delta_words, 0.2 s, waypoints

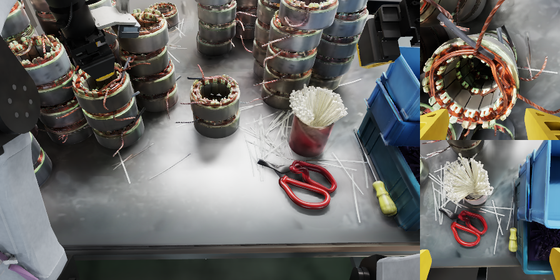R 272 232 361, 0 89 46, 100 0 0, 93. L -228 317 497, 2 98 20, 52 16 -84, 59. Camera 539, -2 74 67, 100 2 0

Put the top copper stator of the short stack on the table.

L right 3 near 7 tipnear 2 cw 1 close 1
